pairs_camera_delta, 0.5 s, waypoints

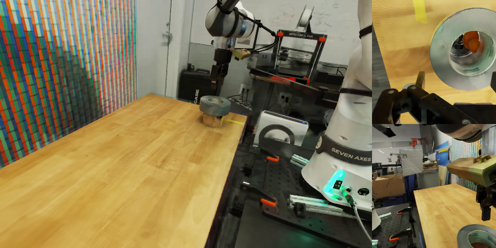R 144 -171 1002, -11 90 43, -48 33 -81, 83. Camera 435, 10 -90 -43

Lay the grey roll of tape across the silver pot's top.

done
